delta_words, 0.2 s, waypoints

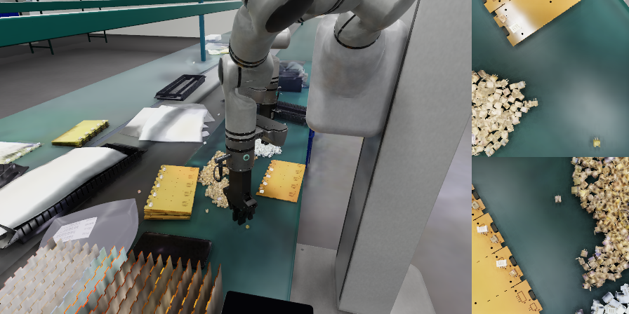R 100 428 898, 0 100 1, -68 -1 73, 8. L 9 435 519, 0 100 0, 63 0 -78, 13. Camera 479, 0 48 88, 100 0 0

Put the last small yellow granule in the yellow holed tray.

R right 17 near 59 ccw 5 close 8 L left 2 near 4 tipaway 0 close 1
